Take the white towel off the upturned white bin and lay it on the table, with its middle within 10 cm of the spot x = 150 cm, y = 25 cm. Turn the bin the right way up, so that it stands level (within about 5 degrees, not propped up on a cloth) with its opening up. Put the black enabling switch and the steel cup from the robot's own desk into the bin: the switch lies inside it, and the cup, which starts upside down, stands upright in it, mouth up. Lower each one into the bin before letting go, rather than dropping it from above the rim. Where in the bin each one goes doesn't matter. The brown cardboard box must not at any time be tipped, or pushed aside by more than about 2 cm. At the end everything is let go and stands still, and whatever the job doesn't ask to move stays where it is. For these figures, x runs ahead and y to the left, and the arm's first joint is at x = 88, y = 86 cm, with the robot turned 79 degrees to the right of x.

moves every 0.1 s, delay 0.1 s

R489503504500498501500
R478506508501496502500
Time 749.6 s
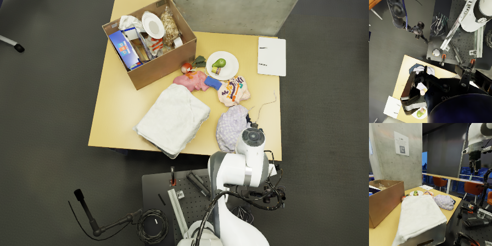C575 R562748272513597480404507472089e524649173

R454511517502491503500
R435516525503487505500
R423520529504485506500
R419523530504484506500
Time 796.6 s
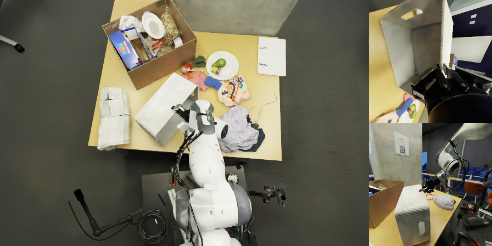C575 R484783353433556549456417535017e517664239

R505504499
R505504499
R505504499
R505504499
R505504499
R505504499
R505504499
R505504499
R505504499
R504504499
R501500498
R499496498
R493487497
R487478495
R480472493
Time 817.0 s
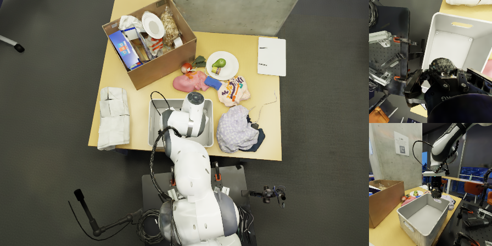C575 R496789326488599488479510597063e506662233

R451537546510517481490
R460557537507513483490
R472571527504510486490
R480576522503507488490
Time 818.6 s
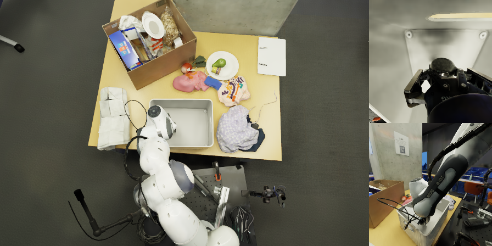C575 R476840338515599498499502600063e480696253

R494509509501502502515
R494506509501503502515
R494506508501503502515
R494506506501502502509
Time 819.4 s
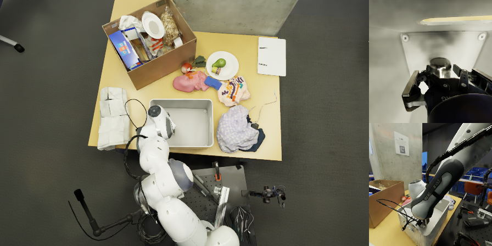C575 R475843340513599499502501600078e479700254

hold
R501498501
R501498500
R501498500
R501498499
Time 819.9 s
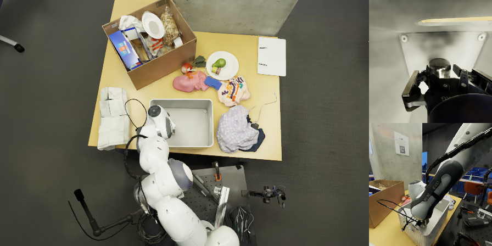C575 R474844340513599499501501600078e479700254

R501498499
R502498499
R502498499
R501499499
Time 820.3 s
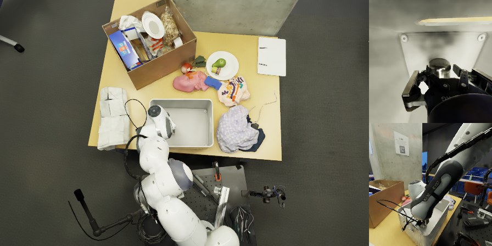C575 R475844340513599499501501600078e479700254

R501499499
R501499498
R500499498
R500499498
R500499498
R500499498
R500499498
R500499498
R500499498
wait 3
R499499499500500504500
R499500500500500508500
R499500500499500517500
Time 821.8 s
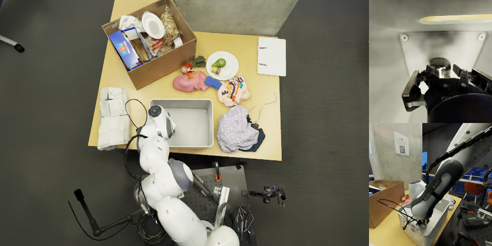C575 R475843340512599500501500600078e481700254

R499500500499501525500
R501499501499501530500
R502496502499501532500
R501495502500500532500
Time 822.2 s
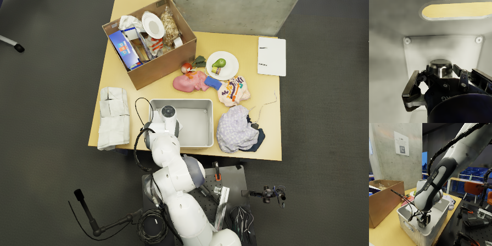C575 R474845339489599499501501600078e492697259

R498495502500500532500
R496496502501500532500
R494497503500501532500
R493499503500501533500
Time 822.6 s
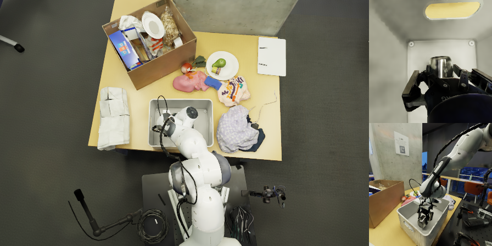C575 R476843339458591500501501600078e514697264

R493502504499501534500
R494503507499501525460
R494504511500501516460
R492503513500501509460
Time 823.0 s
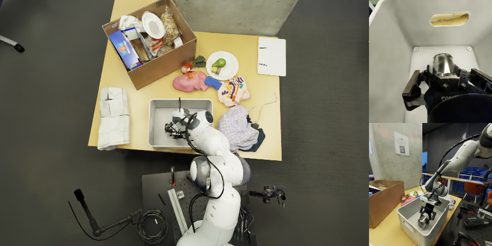C575 R476842337436577500501501600070e531700265

R488502512500501505460
R489502511499501504460
R492503511499501503460
R496503510499501503490
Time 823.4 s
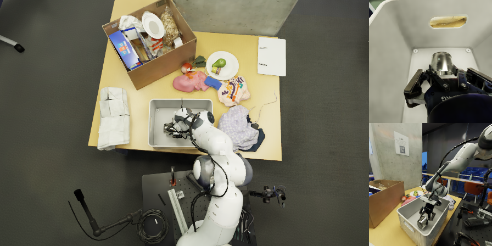C575 R474842337433574500500501600065e533703265

R499503508
R501503506
R502503503
R502503500
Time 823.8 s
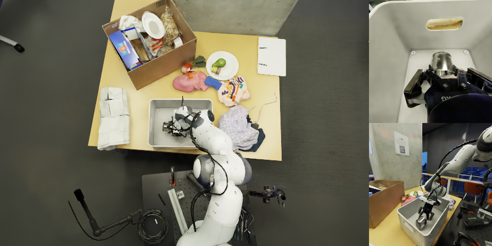C575 R473842340430572500500501600065e533705266

R503503499
R503503498
R503503498
R503503498
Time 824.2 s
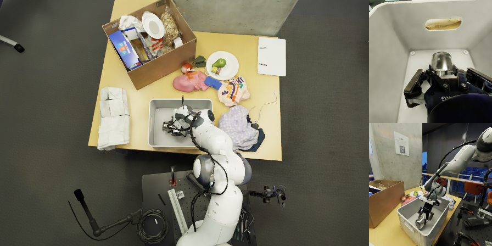C575 R473842340430572500501501600065e533705266

R503503498
R503503498
R503503498
R506497498500500495490
R508491498500500491490
R514485498501500482490
R519480497501499474490
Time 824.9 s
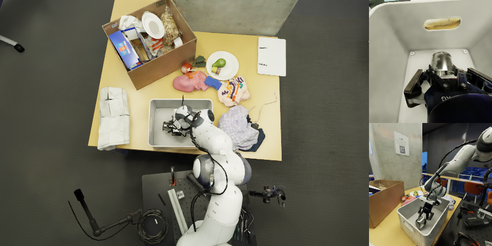C575 R474842341432573500503502600065e532704266

R522479494501498469490
R522480492501498467490
R523482491501498467490
R524484491501498467490
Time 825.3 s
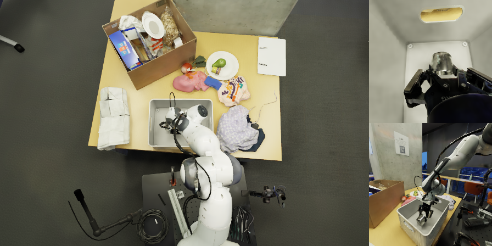C575 R479841342453588499502502600065e520698264

R526486492502499468490
R527488492502499468490
R527489492502499469490
R527490493502499469490
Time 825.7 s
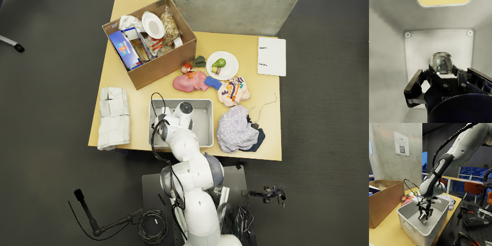C575 R484840342483598498502502600064e502693260

R527490492501499470490
R526492493501499470490
R525493495500500471490
R524494497500500470490
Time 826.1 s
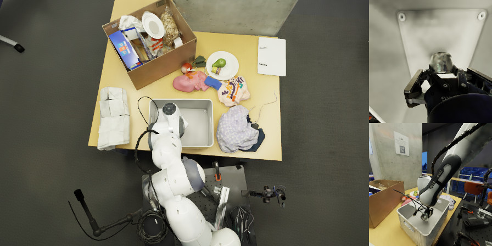C575 R490839340513599499501501600064e487694255

R524494500500500470490
R524494503501499470490
R523496504501499470490
R524497504501499470490
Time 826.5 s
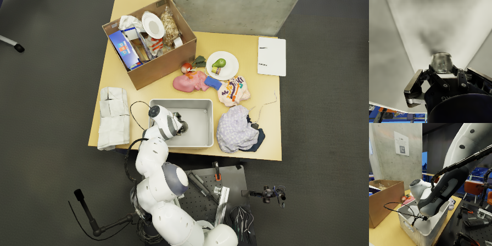C575 R496838339541591498502501600064e474701250

R520504505501499473490
R517511506500499476490
R512515506500499482490
R510518505500499487490
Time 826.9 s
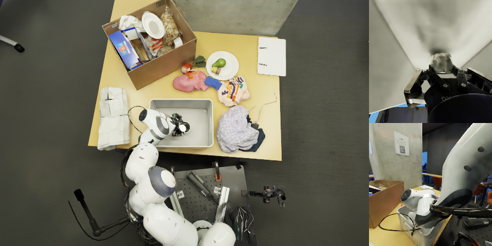C575 R500839339562578499501501600064e466711247

R510517504500500492490
R511517502500500496490
R511516501499500498525
R511514499499500499525
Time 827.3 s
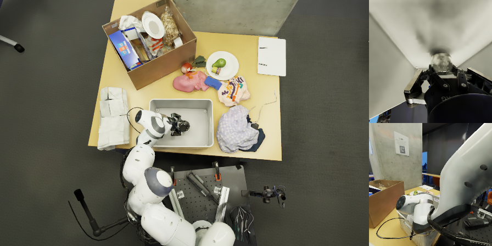C575 R500840340568573500501500600064e463718247

R510513498499501500525
R508510499499501500517
R503504502499500502508
R498499503
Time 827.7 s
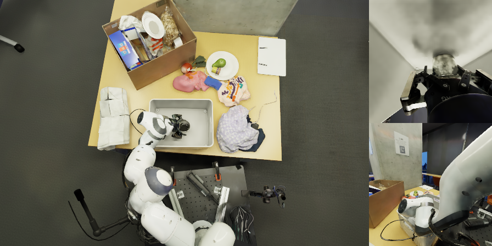C575 R503844339570571499501501600089e464721248

R496496503
R496495500
R497495498
R498496496
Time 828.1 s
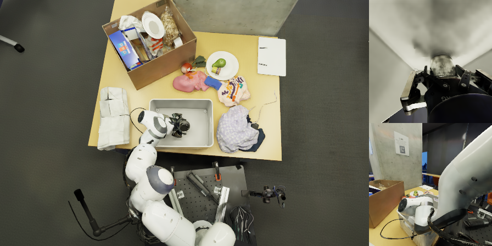C575 R503844341569572499502500600089e465721249

R500496496
R502497496
R503498495
R503499495
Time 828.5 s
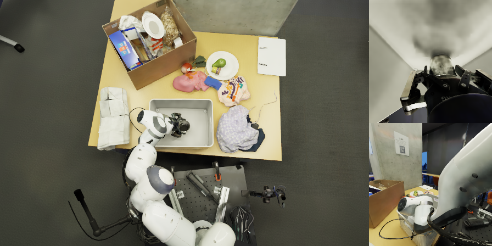C575 R502844341568573499501500600089e465720249

R502499496
R501499498
hold
hold
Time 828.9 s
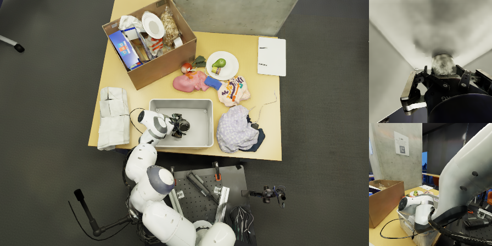C575 R503843339568573498501501600089e465719249

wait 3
R497493501501500501500
R493486500501500502500
R487470500500500505500
R482456500500499508500
R483440499498496513500
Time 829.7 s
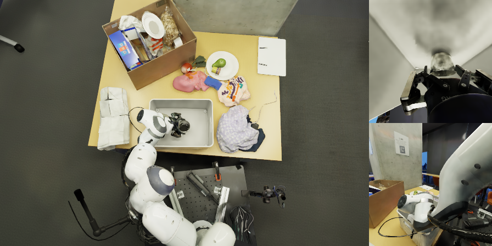C575 R500839340567575499501501600089e465715248

R487428497496493516500
R495418494493488519500
R501413492491485521500
R506414486487478523500
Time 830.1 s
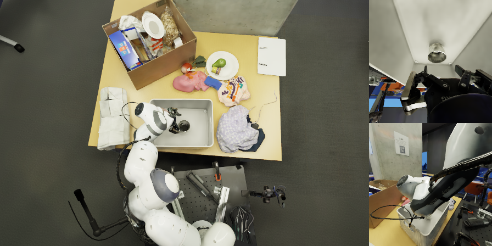C575 R496819342555583501491505600089e470696244

R509416481485472525500
R512432471482464525500
R513446463481458525500
R516466455480453522500
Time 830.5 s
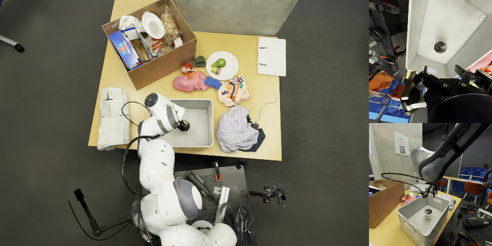C575 R499795339535594499460516590089e486673237

R518481450480449520500
R519492447481447518500
R520498446481447518500
R519501444480447518500
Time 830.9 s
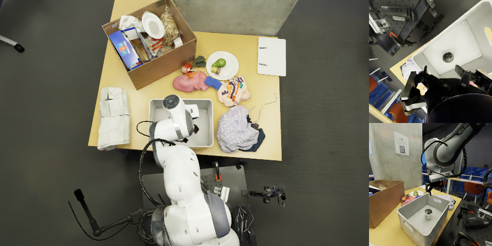C575 R505788325518598492417520552089e503660229

R519502443480448518500
R518504437480450518500
R516507432481451518500
R513511428483457517500
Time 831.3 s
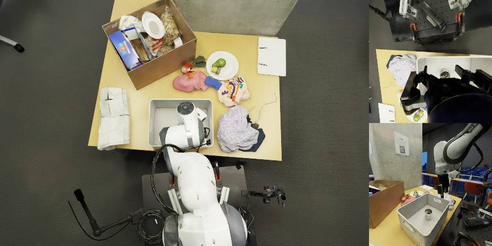C575 R511789308511597480401510494089e511655223

R510514427486463516500
R507517428489471515493
R505519430492477513493
R504520434494482512492
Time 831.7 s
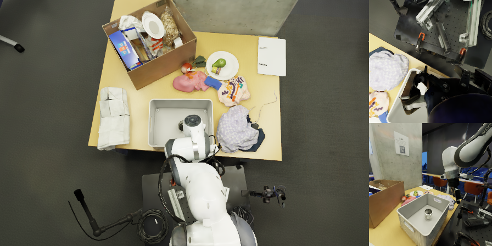C575 R514794287508595469412492454084e516652217

R503522437496484512500
R503522438497486511500
R504523439498486511500
R503515459499492508500
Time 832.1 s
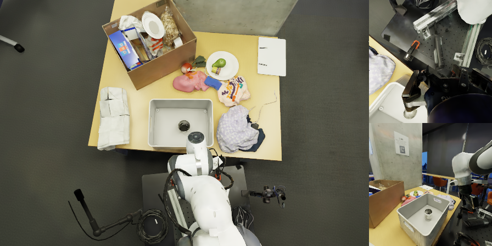C575 R515801266505593463425479438079e519650211

R502507479500497505500
R501501497501501503500
R501499505502503502500
R502500507502504501500
